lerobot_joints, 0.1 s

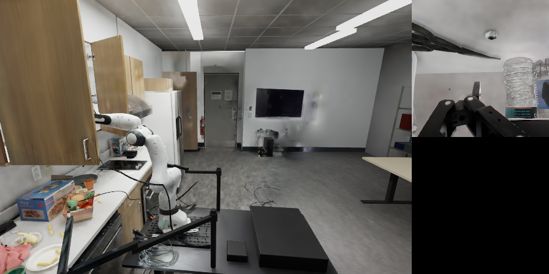R joints -22 19 15 -66 5 139 -12, 813 -137 607, 82 -1 -57, 1 100 0, 75. Camera -377 1211 887, 9 -97 -23, -100 -10 0
{"j1.pos": -22.4, "j2.pos": 19.3, "j3.pos": 15.0, "j4.pos": -65.8, "j5.pos": 4.5, "j6.pos": 139.2, "j7.pos": -12.1, "grip.pos": 85}

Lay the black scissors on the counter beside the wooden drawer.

{"j1.pos": -24.7, "j2.pos": 24.1, "j3.pos": 16.9, "j4.pos": -61.6, "j5.pos": 7.6, "j6.pos": 142.2, "j7.pos": -17.1, "grip.pos": 85}
